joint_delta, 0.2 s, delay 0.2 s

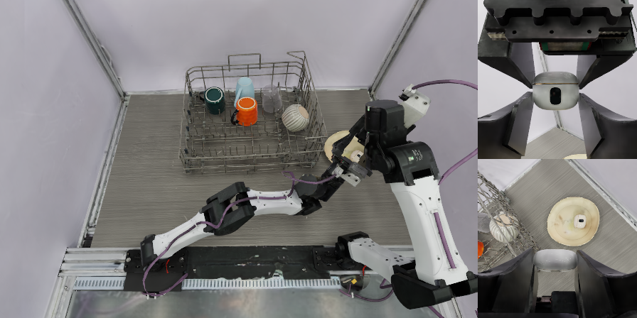R joints 14 59 82 -59 37 39, 262 -330 345, 77 -43 -47, -58 -78 -23, 54. L joints -74 148 116 75 -19 36, 255 -317 318, 50 -57 65, -58 -78 -24, 54. Camera -172 10 941, 51 2 -86, -1 -100 -3

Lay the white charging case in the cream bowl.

R500500500500500500489 L500500500500500500513
